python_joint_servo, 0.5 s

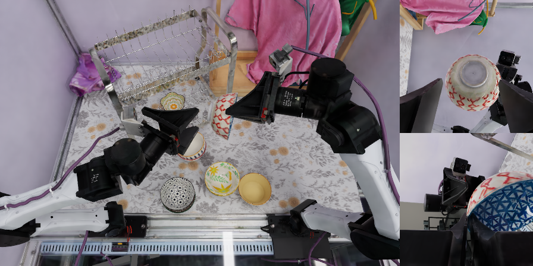R joints 31 65 94 -43 -38 59, 160 -51 476, 33 92 -19, 31 -30 -90, 4. L joints -73 49 58 -11 -40 -92, 167 40 418, 85 -53 -1, 1 -1 100, 77. Camera -181 12 965, 50 1 -87, 0 -100 -1
right.servo_j([0.547, 1.139, 1.648, -0.758, -0.660, 1.030])
right.gripper.move(0.004)
left.servo_j([-1.274, 0.863, 1.010, -0.198, -0.692, -1.608])
left.gripper.move(0.077)

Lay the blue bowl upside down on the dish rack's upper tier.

right.servo_j([0.546, 1.135, 1.654, -0.780, -0.652, 1.025])
right.gripper.move(0.000)
left.gripper.move(0.078)
